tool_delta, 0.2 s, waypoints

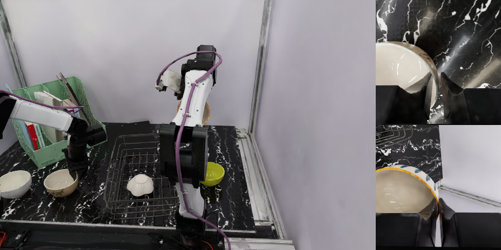R 22 371 871, -32 57 76, 13 -77 63, 5. L -428 685 830, -36 89 29, 84 17 52, 16. Camera 732, 0 48 88, 100 0 0

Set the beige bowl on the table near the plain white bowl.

R519496535510501529495 L510516482491501498506
